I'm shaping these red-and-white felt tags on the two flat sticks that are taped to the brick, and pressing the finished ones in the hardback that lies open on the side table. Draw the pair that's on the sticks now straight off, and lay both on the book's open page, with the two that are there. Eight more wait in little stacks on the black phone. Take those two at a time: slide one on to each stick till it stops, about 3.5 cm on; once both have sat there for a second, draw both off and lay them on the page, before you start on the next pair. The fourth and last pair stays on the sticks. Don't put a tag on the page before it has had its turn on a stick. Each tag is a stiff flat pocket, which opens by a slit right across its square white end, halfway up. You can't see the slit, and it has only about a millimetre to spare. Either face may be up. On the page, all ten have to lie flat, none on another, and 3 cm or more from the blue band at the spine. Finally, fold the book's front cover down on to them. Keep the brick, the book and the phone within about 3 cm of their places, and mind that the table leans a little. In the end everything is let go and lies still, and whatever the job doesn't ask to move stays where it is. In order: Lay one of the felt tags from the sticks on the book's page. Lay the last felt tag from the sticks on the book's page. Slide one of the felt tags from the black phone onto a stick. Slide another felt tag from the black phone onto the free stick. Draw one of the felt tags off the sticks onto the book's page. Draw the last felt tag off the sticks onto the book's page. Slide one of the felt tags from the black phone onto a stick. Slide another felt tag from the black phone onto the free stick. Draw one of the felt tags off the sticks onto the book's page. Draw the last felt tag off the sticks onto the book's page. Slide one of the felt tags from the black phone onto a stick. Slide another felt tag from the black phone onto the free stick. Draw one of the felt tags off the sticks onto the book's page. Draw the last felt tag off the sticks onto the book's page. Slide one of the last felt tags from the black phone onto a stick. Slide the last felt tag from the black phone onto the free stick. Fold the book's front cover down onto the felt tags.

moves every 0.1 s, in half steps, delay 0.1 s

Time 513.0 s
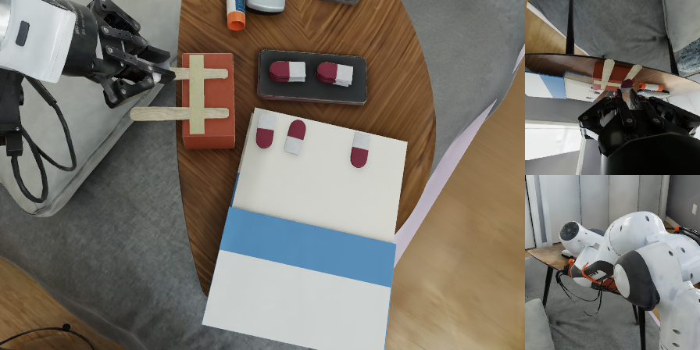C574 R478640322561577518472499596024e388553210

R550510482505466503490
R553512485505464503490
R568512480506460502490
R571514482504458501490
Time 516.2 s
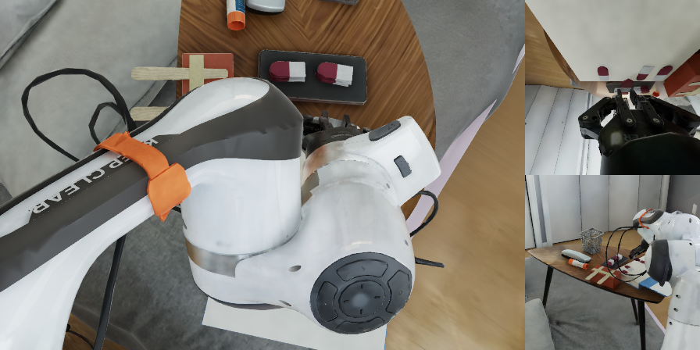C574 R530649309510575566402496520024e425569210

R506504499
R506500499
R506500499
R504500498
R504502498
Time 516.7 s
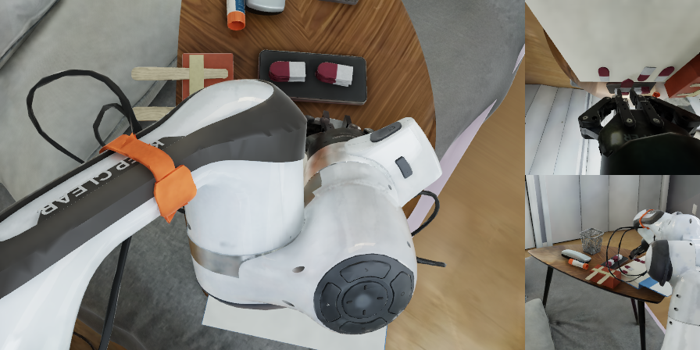C574 R531650310510574566402496520024e425569210

hold
hold
hold
hold
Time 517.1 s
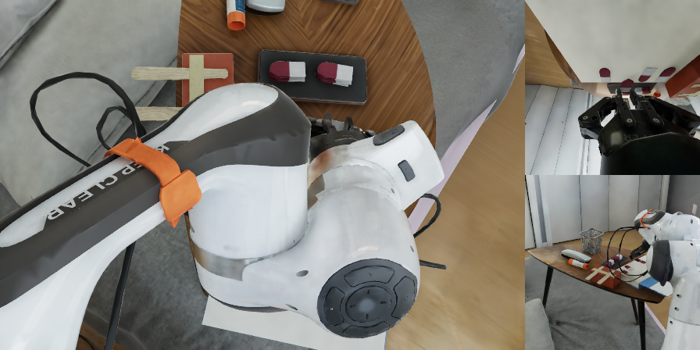C574 R531650309510574566402495520024e426570210

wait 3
R498510499
R498520499
R498524499
R497528498
R498526499
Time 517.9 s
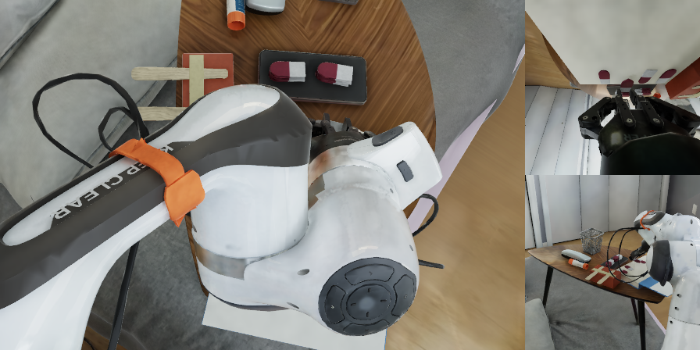C574 R531652309509575566402494520024e426570210

R498524499
R498520499
R501518498
R502518497
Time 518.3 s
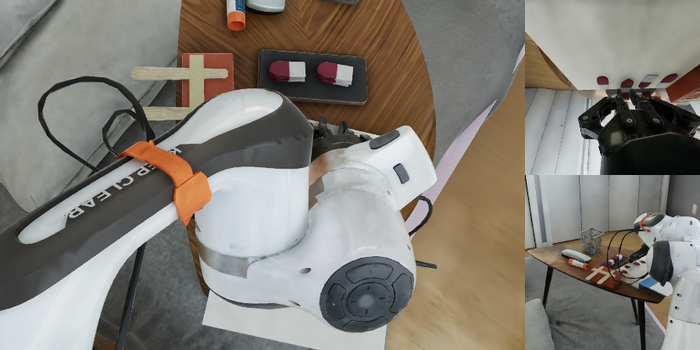C574 R530655310508575566402492520024e427571211

R502514497
R502510497
R502506497
R502504497499500494490
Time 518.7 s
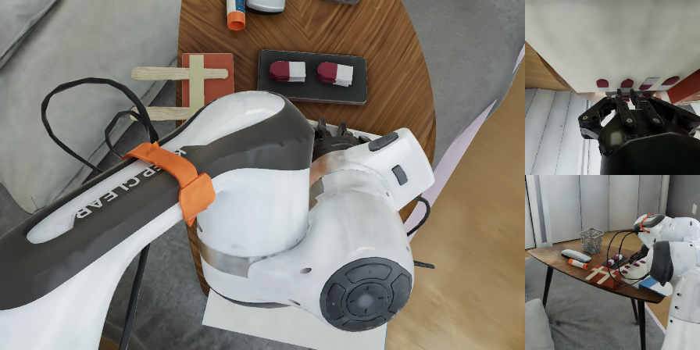C574 R530657310508575566402492520024e428572211

R503504495499500494490
R501504496
R499504494
R495504497
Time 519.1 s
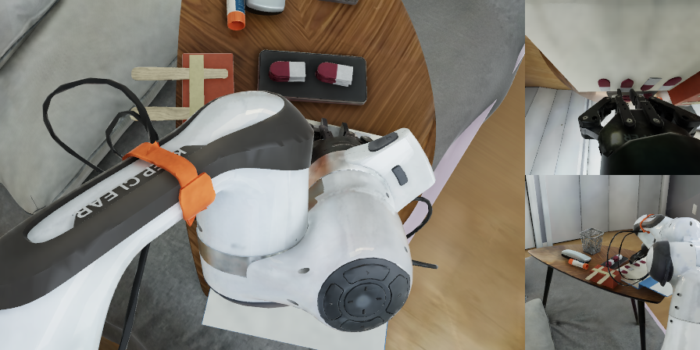C574 R531657310509575566402494520024e428572211

R495502497
R497498498
R497498498
R497498498
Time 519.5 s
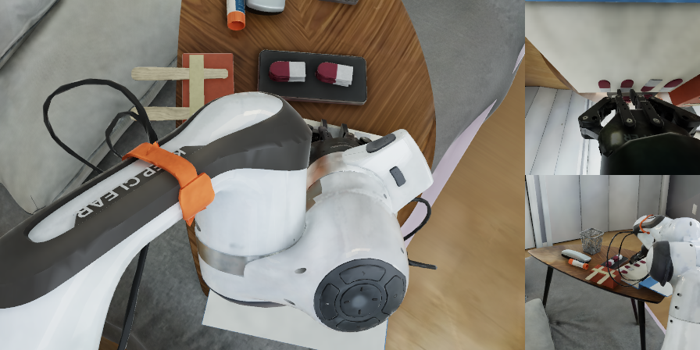C574 R531657310510575566402495520024e428572211

R497498498
R497498498500500500514
R497498498500500500507
R497498498500500500507
hold
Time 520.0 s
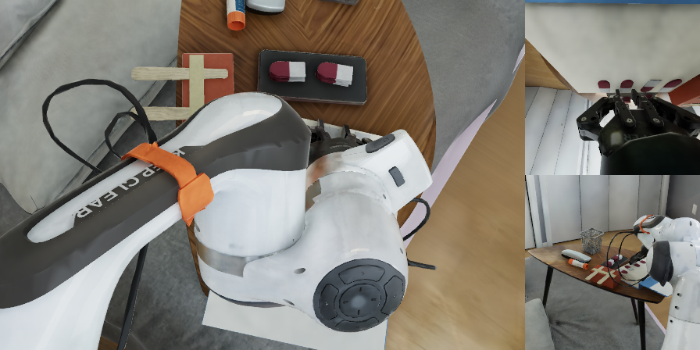C574 R531657309509575566402494520031e428572211

hold
hold
hold
hold
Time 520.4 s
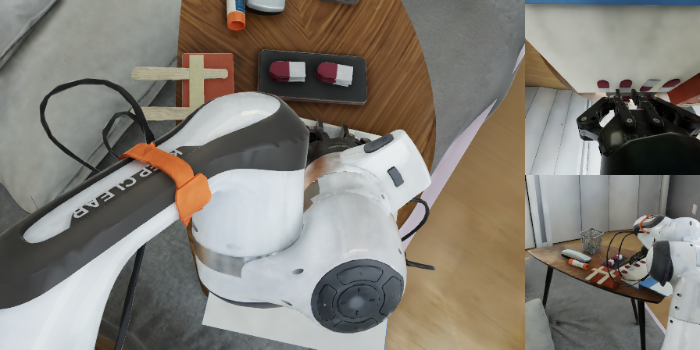C574 R530657309509575566402495520031e427571211

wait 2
R503480499
R504458501
R507450507500518500500
R508448513497534501500
R508464520496546502506
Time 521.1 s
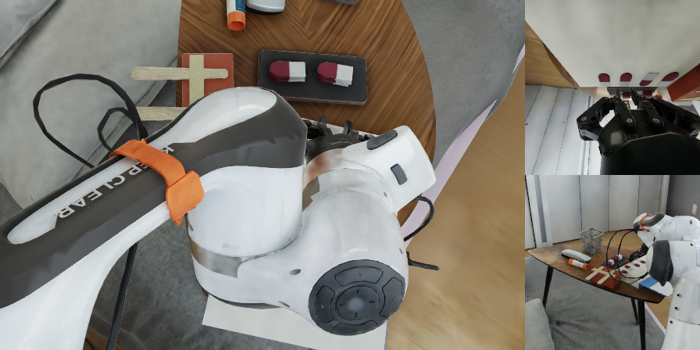C574 R532652310513574566403495524031e426570211

R502482525493552503506
R501498524492554505500
R503504521492554505500
R507506519493554503500
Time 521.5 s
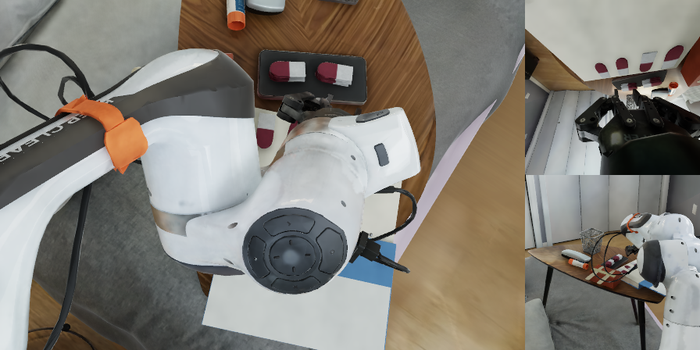C574 R533648314528574561412495547037e421568215

R510506518493554503500
R510504521494556501500
R510504525494556501500
R512506532494556501500
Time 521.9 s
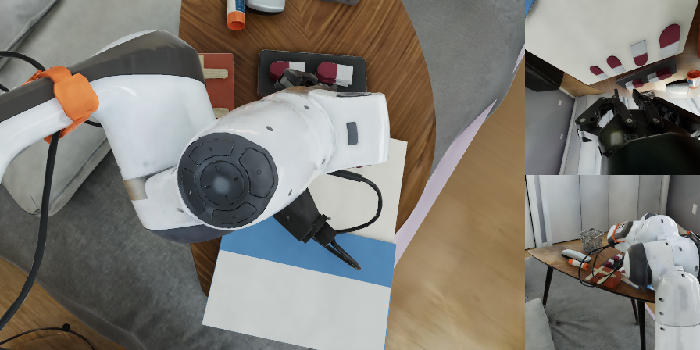C574 R534648316542576549428495569037e415568222

R515510536496556499500
R520510539494556498500
R525510545493554496500
R529508550492554497500
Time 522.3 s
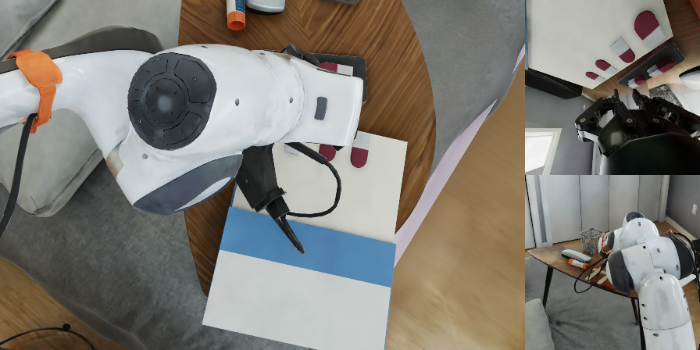C574 R533648318552578535450494587037e409570231

R530508553491554496500
R532504554491556496500
R530504556489556495500
R528504556488552492500
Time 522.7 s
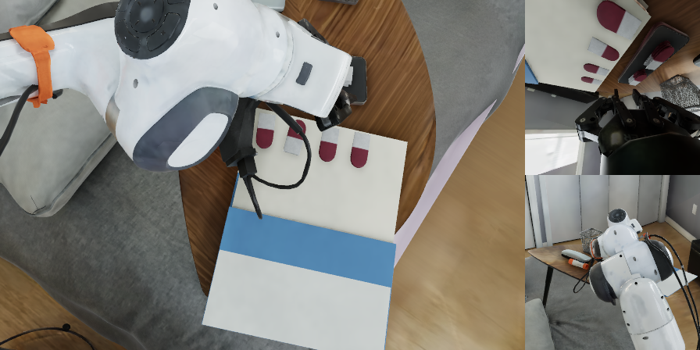C574 R535649322558579520476494597037e404576241

R527504554487546491500
R526506548487540491500
R523506539489528491500
R520508535489524491500
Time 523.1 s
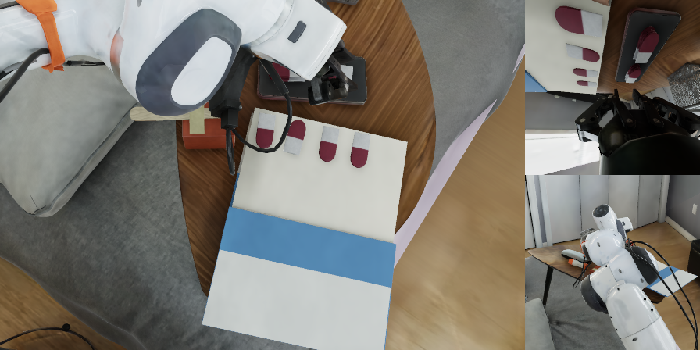C574 R537649327560580504499496600037e405587250

R518510531489522491500
R516512530490522493500
R514512530490520493500
R511510527490514493500
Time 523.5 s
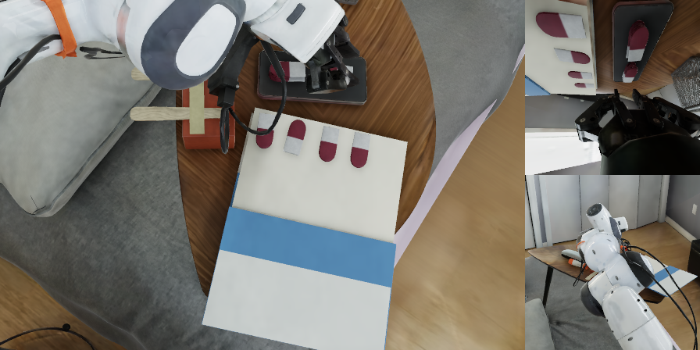C574 R538650328560580498507497600037e407592252

R509508523491510492500
R507506519491506492500
R505504515493504493500
R503504514492504495500
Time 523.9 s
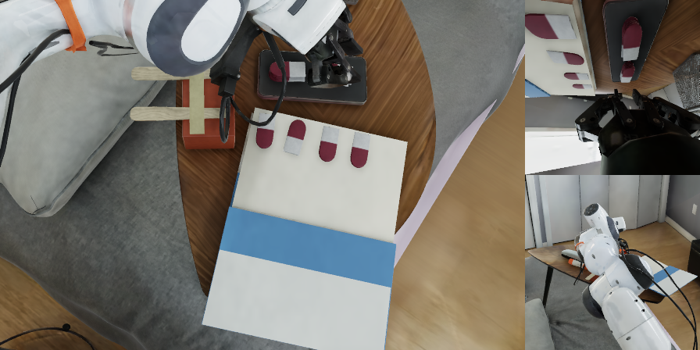C574 R539651330560580496511497599037e409596253

R501504513492504495500
R501500517494502494500
R500494522497500493500
R499488521
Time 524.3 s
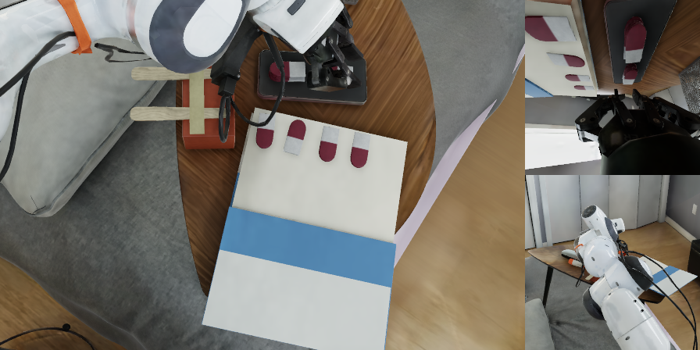C574 R539653330561578491513501599037e410599254

R497484515
R499484509
R499490502
R499496497
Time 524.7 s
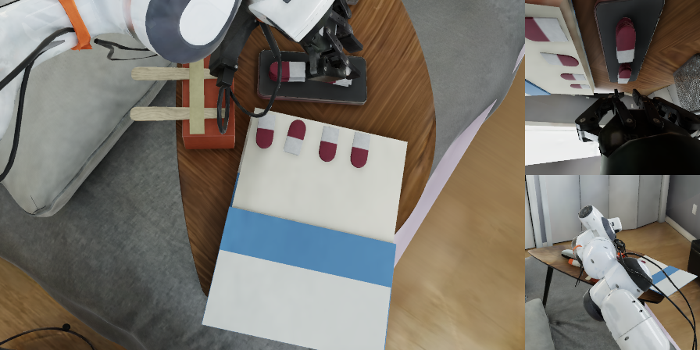C574 R539651332563577492513501599037e411600254

R498502496
R497502498
R497502498
R497502498
R497502498
R497502498
R497502498
R497502498
R497502498
R496502499
R496500499
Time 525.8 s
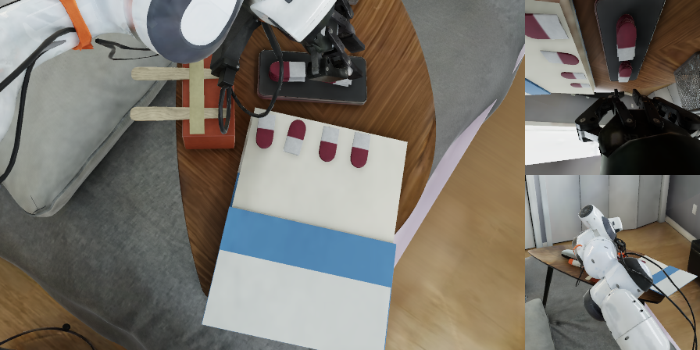C574 R540651331563577491513501599037e411600254

R496500502
R497498501
hold
hold
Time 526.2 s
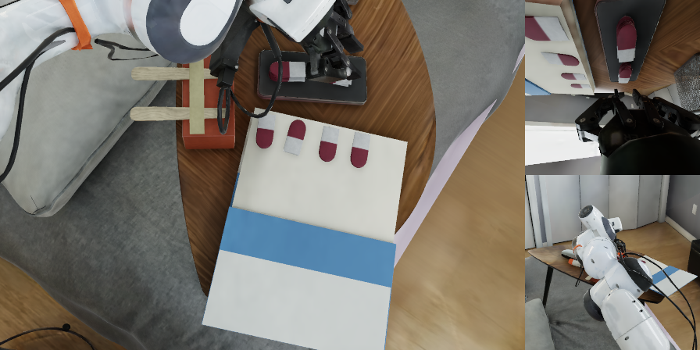C574 R539651331563577491513501599037e411600254

hold
hold
hold
hold
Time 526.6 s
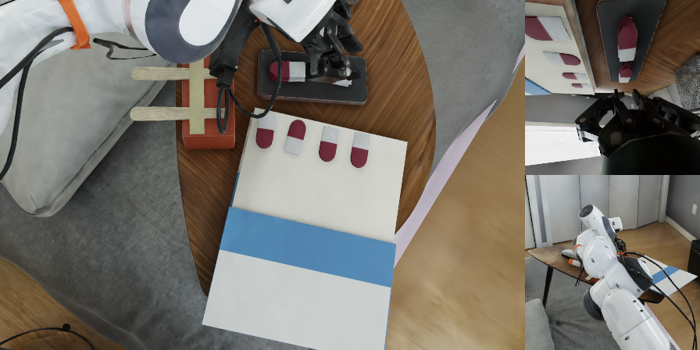C574 R539651331562578491513501599037e410600254

hold
R498510503
R496518502
R497524501
R497520501
R498518499
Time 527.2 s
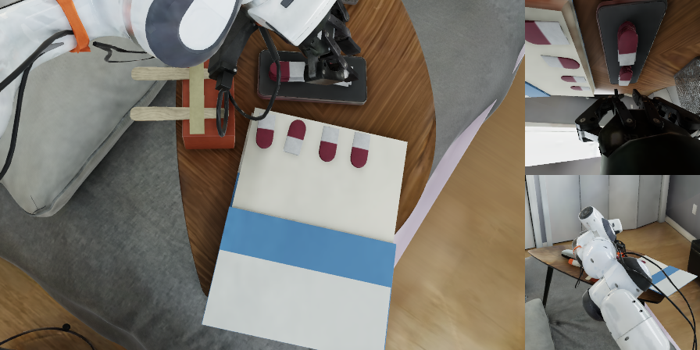C574 R538653331562578492512501599037e410600255

R498516499
R500516500
R501514498
R503514499
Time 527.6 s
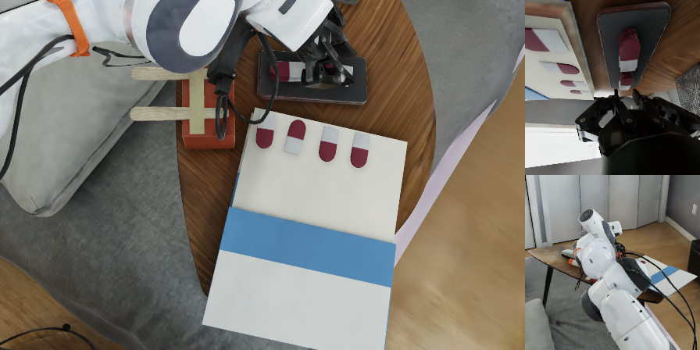C574 R538656331562578492512501599037e409600255

R503508499
R503504499
R504502501
R504500501
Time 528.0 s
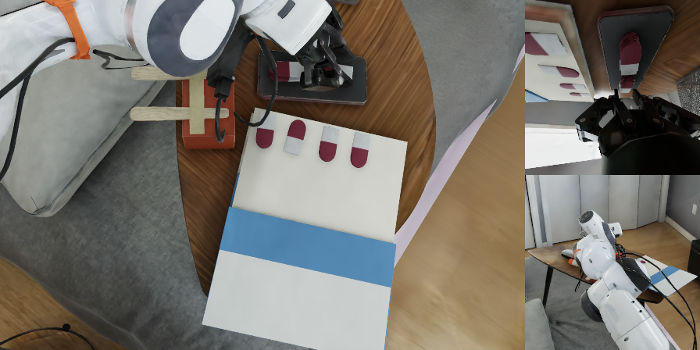C574 R538657331562578492511501599037e409600255

R504500501
R504500501
R504500501
R504500501
R504500501
hold
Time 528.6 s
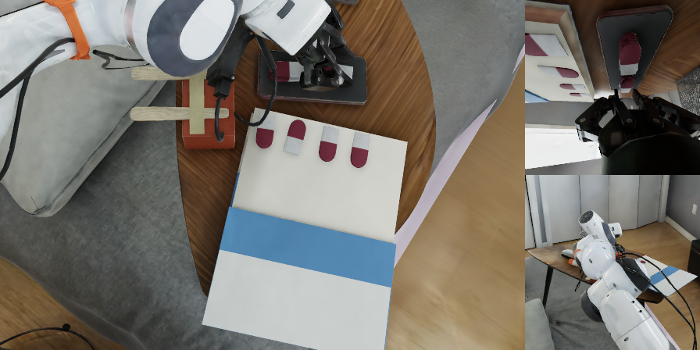C574 R538657331562578492512501599037e409600255

hold
hold
hold
hold
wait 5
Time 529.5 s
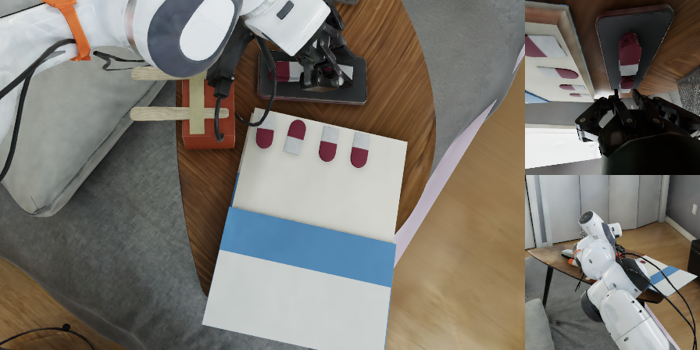C574 R538657331563578492512500599037e409600255

R502498501
R502498501
R502498501
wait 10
R500500500500502500462
R500500500500502500462
R498500499500500500466
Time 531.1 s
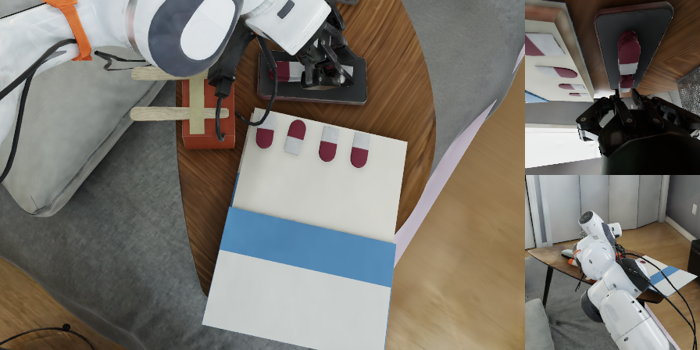C574 R538657331563577492513500599029e409600255

R499500497499500502476
R499500497499500502476
R499500497499500502476
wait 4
R500486500
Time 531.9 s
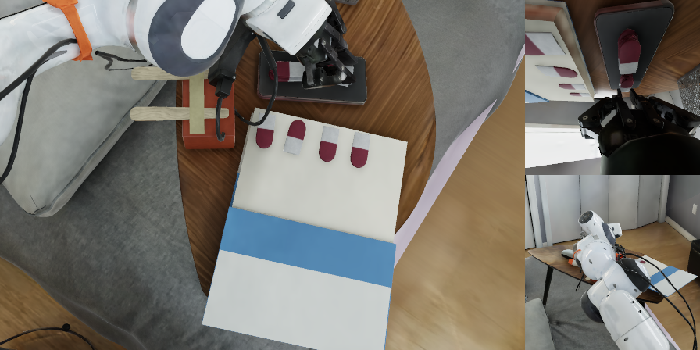C574 R538657331563577491513500599024e409600255

R500470500
R496442499502496501490
R489418498
R458422494501494503490
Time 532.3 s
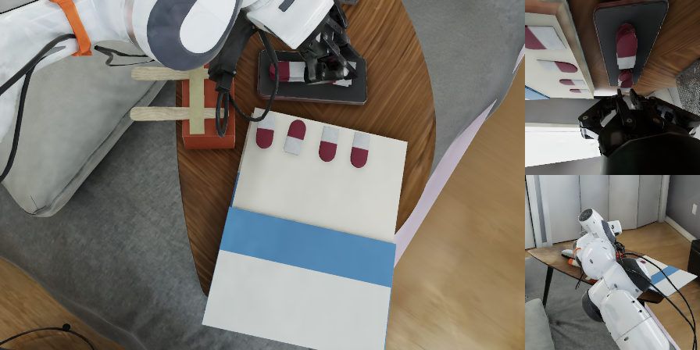C574 R539653332563577492513500599024e409599255

R428434489501492503490
R404454485499492504490
R384480479498492506490
R377498477500492507490
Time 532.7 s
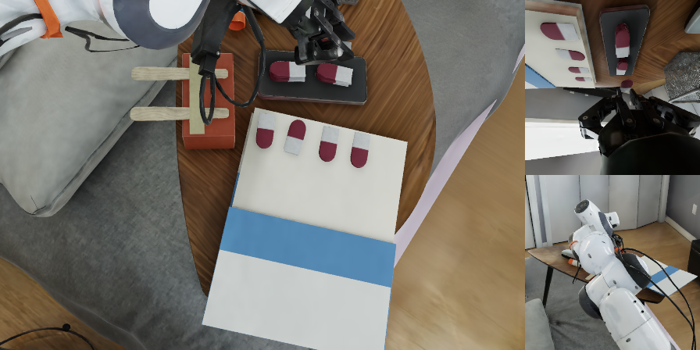C574 R533642333565576493511500599024e404592253

R377508472503492507490
R404514471504494505490
R405516469506494506490
R402514467506494506490
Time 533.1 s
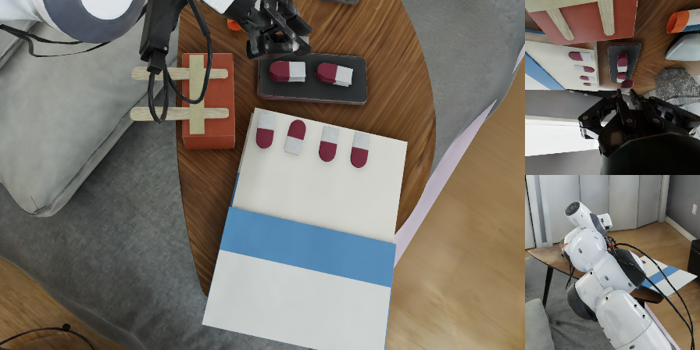C574 R519640333564576494507502600024e392583252

R391512469506494506490
R408512473506496506490
R402512474507494507490
R399512475508494505490
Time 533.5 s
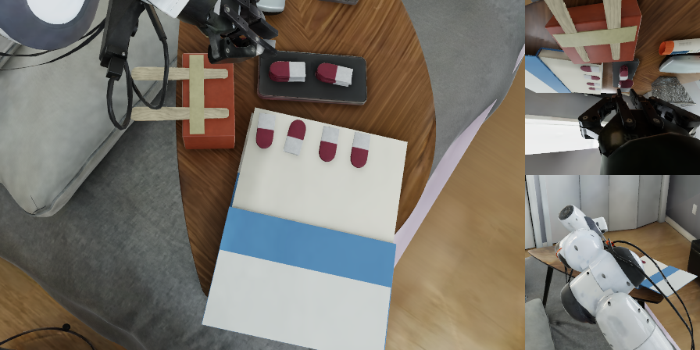C574 R508640331565576494506503600024e384576248

R392514472507492504490
R407516475507494507490
R401518476507492507490
R399518475507492507490
